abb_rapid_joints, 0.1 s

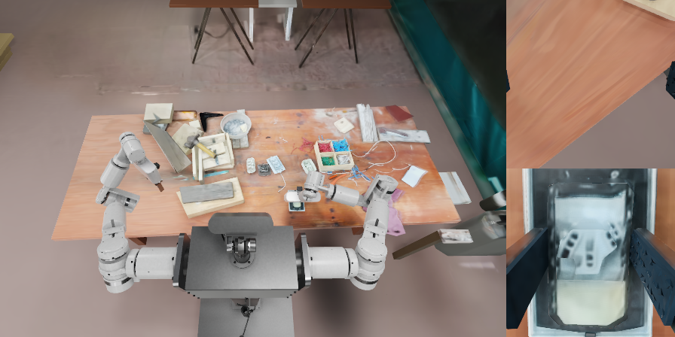R joints -31 62 13 -106 44 89 74, 409 -272 36, 34 0 -94, -1 -100 0, 47. L joints -142 -66 123 -106 -63 133 -14, 408 426 227, -6 -2 -100, -66 -75 6, 94. Camera -165 -22 1336, 51 -1 -86, -1 -100 1
T_ROB_R: MoveAbsJ [-30.5,61.8,12.9,-105.8,44.4,88.7,73.5], vmax, fine, tool0;
T_ROB_R: g_MoveTo 47.3;
T_ROB_L: MoveAbsJ [-142.1,-66.3,123.0,-106.4,-63.3,132.9,-13.9], vmax, fine, tool0;
T_ROB_L: g_MoveTo 94.0;

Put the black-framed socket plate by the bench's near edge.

T_ROB_R: MoveAbsJ [-29.3,62.0,9.5,-105.0,44.2,86.1,75.2], vmax, fine, tool0;
T_ROB_R: g_MoveTo 1.9;
